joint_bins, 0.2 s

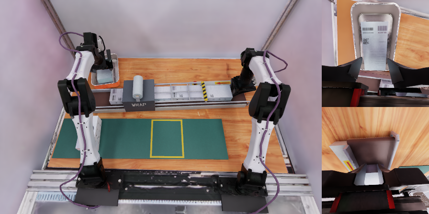R joints -5 138 125 -76 7 82, 466 -331 49, -1 -12 -99, -100 -6 2, 36. L joints 8 138 127 -45 -2 -4, 569 389 92, 55 11 -83, 21 -98 0, 85. Camera -111 20 855, 50 4 -86, 5 -100 -2

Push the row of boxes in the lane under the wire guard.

137 128 126 127 127 136 107 127 113 113 136 123 118 255
